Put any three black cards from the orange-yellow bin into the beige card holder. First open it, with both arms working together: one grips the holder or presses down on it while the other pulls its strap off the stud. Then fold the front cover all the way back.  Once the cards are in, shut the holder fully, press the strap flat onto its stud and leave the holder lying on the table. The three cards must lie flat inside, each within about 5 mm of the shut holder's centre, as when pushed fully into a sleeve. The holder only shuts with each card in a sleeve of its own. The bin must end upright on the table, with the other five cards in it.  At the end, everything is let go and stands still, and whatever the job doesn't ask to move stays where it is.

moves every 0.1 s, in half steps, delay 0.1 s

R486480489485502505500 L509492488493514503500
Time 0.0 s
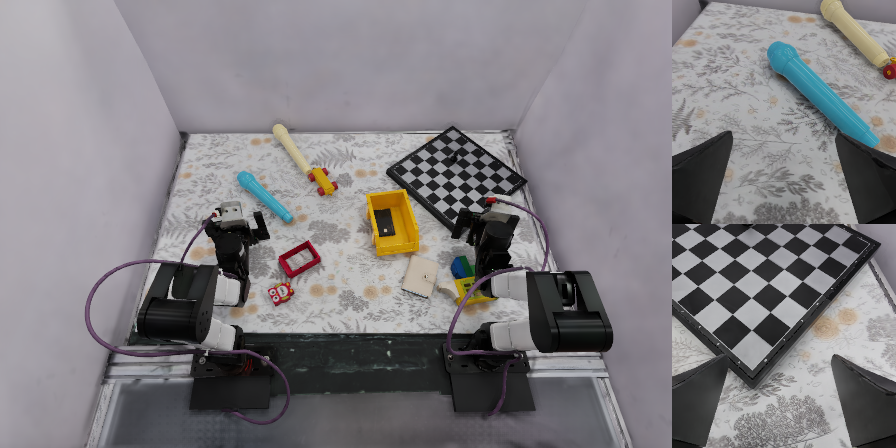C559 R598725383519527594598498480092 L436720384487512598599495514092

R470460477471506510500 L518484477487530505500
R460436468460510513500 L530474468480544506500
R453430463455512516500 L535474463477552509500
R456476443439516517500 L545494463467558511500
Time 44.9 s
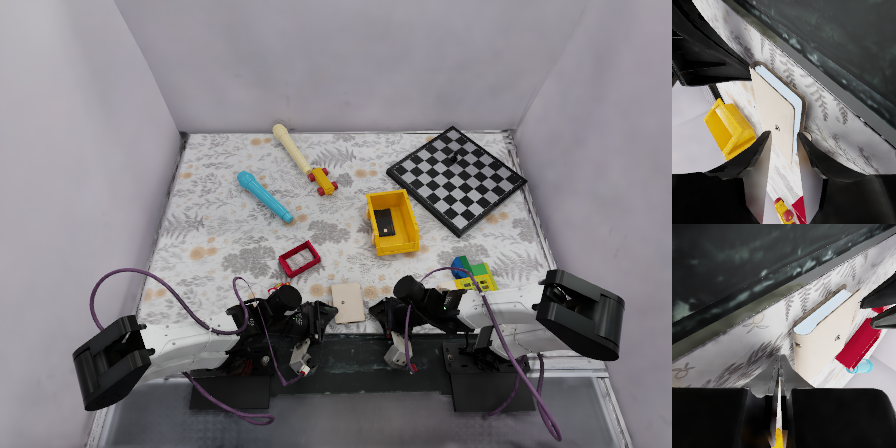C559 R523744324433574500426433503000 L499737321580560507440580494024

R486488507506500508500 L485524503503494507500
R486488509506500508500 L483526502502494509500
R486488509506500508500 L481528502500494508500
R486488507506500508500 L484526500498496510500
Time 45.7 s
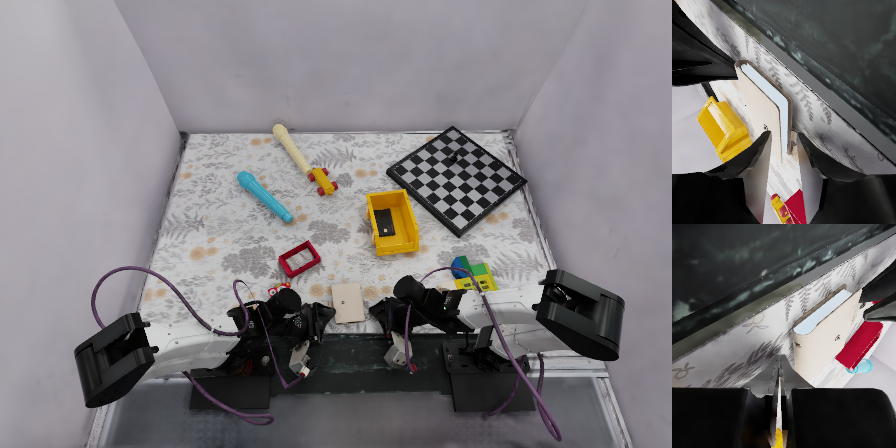C559 R523744324433574500426433503000 L497740321578562509438578494024

R486488507506500508500
R486488507506500508500
R486488509506500508500
R486488509506500508500
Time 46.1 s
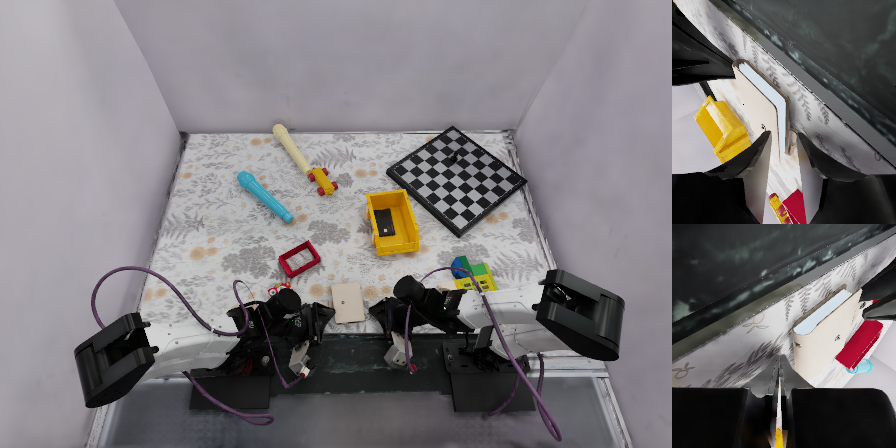C559 R523744324433574500426433503000 L497740321577563510438578493024

R486488509506500508500
R486488509506500508500 L508498500
R486488509506500508500 L516496502
R486488509506500508500 L520496503
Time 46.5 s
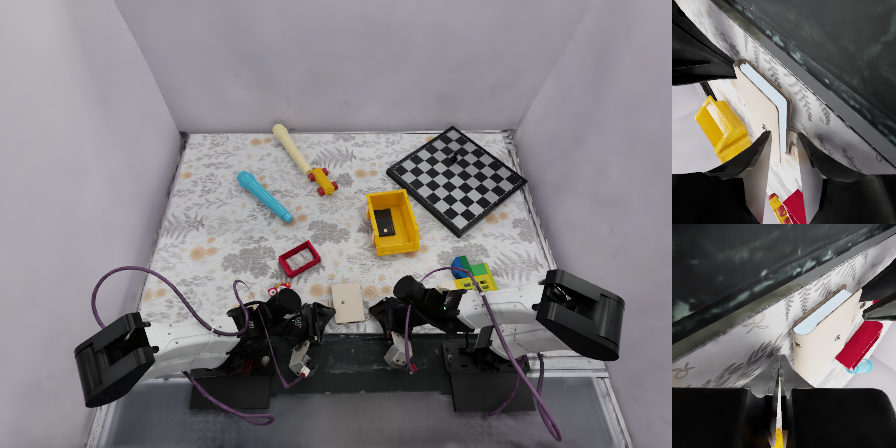C559 R523744324433574500426433503000 L497740321578562509438578493024

R486488507506500508500 L525494506
R486488507506500508500 L531486509
R486488507506500508500 L531486509
R486488509506500508500 L524486510
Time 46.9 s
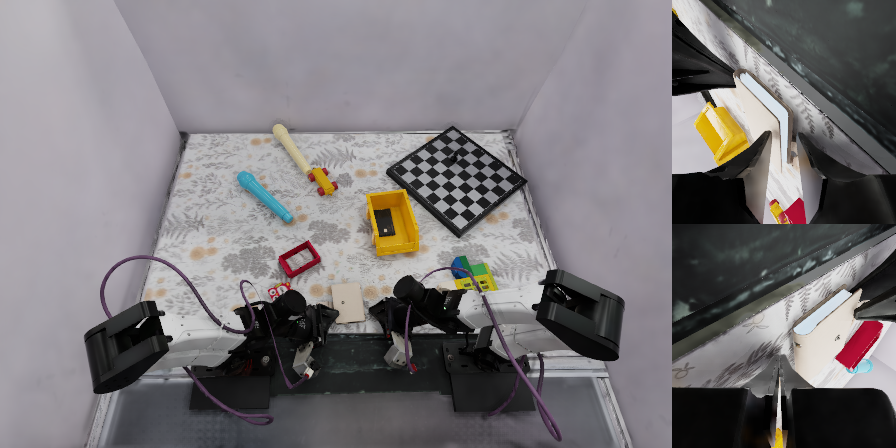C559 R523744324433574500426433503000 L500741320577563508437577493024

R486488509506500508500 L516486510
R486488509506500508500 L514480509
R486488507506500508500 L515474507
R486488509506500508500 L519464508
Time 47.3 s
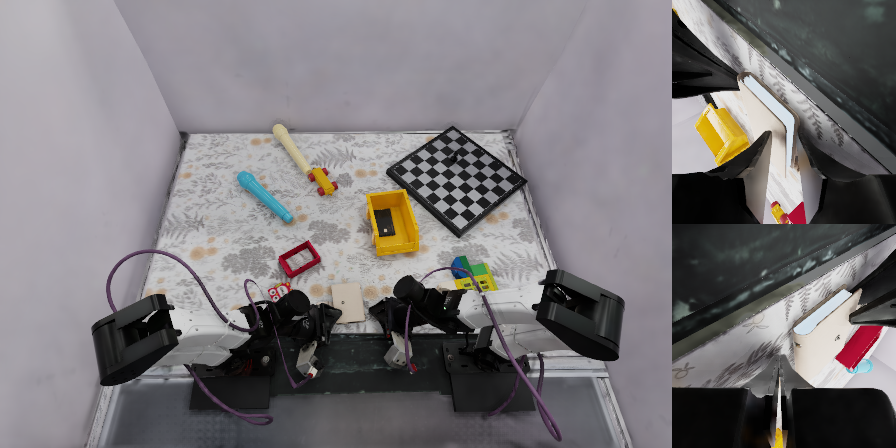C559 R523744324433574500426433503000 L501741321577563509437578493024

R486488509506500508500 L521460507
R486488507506500508500 L523460505
R486488509506500508500 L526462504
R486488509506500508500 L518474504
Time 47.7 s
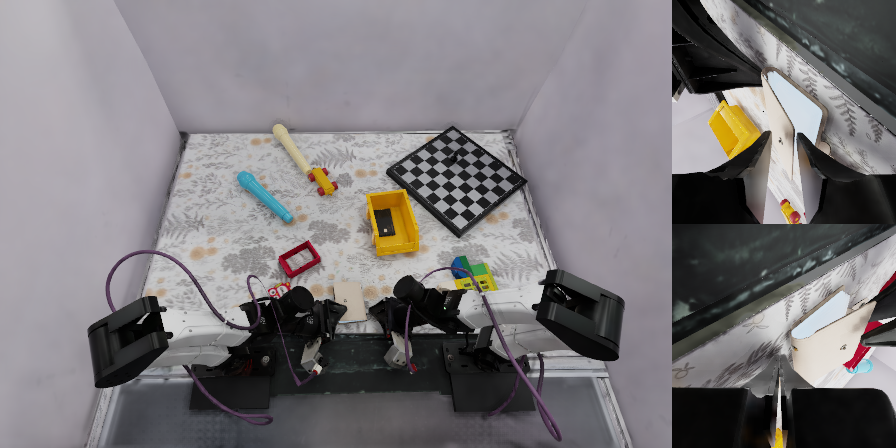C559 R523744324433574500426433503000 L505735322578561509439579494024

R486488509506500508500 L509484504
R486488507506500508500 L499498504499500506500
R486488507506500508500 L498500502499500506500
R486488509506500508500 L502496502
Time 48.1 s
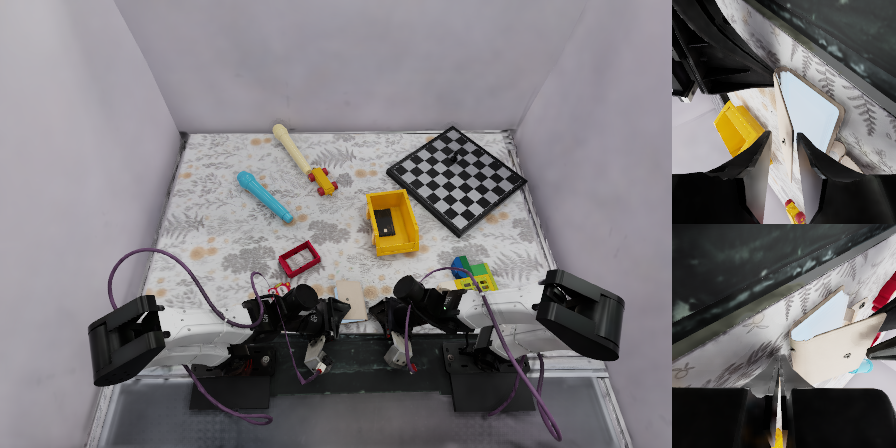C559 R523744324433574500426433503000 L506733322578562509438578493024

R486488509506500508500 L503494503
R486488509506500508500 L503492505
R486488509506500508500 L502496502
R486488509506500508500
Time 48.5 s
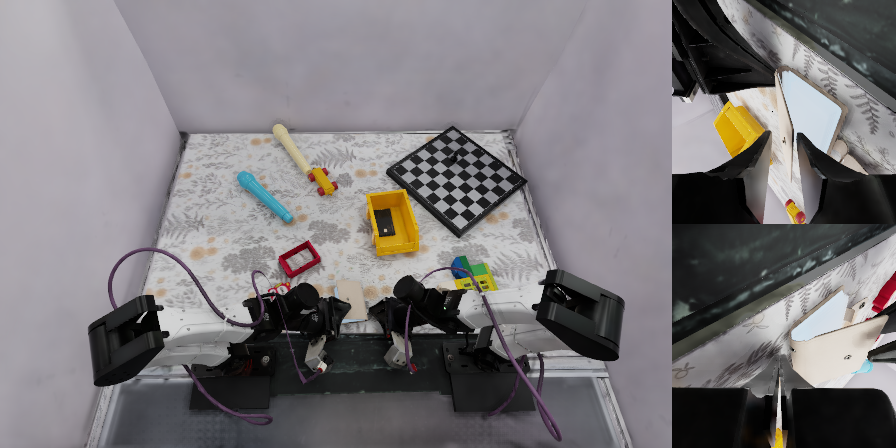C559 R523744324433574500426433503000 L507732322577563509438578493024

R486488509506500508500
R486488507506500508500
R486488507506500508500
R486488509506500508500
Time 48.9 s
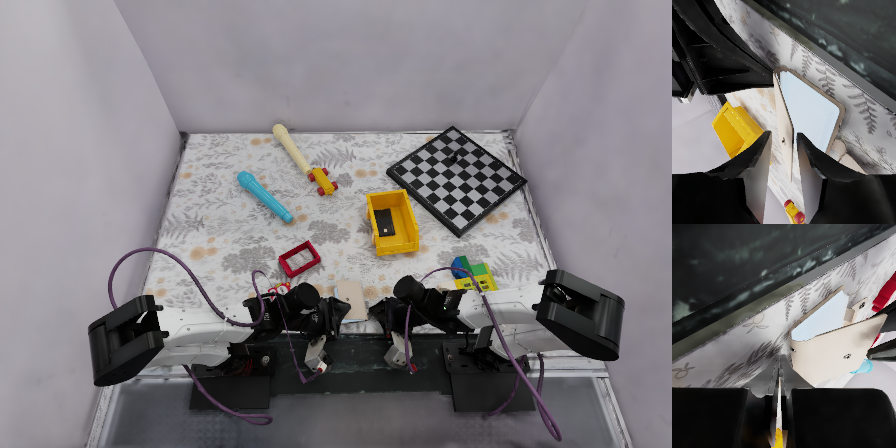C559 R523744324433574500426433503000 L506733322577563508437577493024

R494460509506500508500
R502430511506500508500
R512414509505500505500
R511392523502506511500
R496372542500510518500
R483366547499510522500
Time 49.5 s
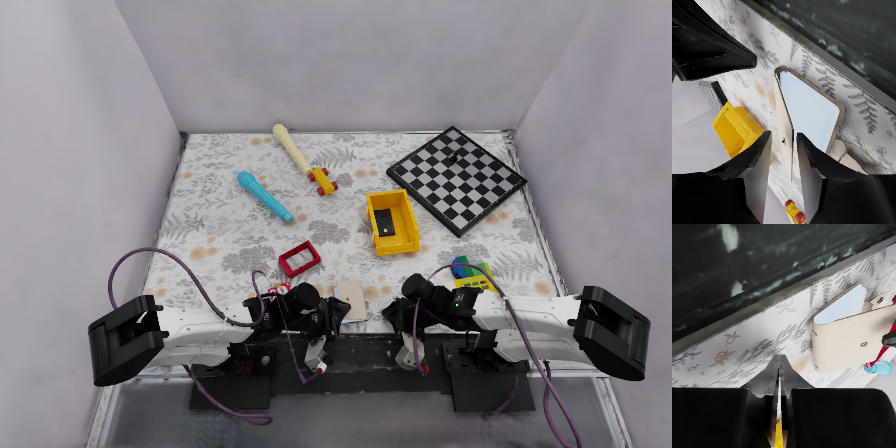C559 R532741322441581497420441511000 L506733322577563508437577493024

R484366550497512524500
R488368551495512523500
R488372553497514524500
R487372565497516524500 L518488502
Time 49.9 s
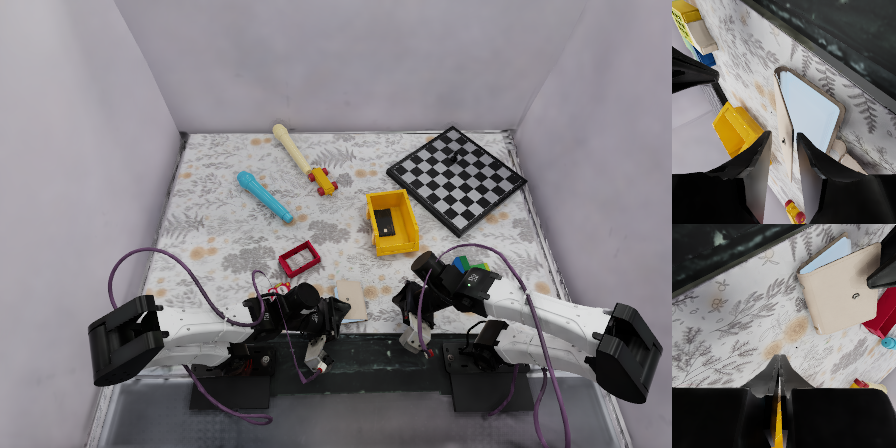C559 R538730327443582496421446528000 L506733322577563508437577493024

R485378573495516523500 L534478504
R478392569499512524500 L536476506
R475404581499514524500 L544476506500498500508
R473418584497516522500 L546480504498496502508
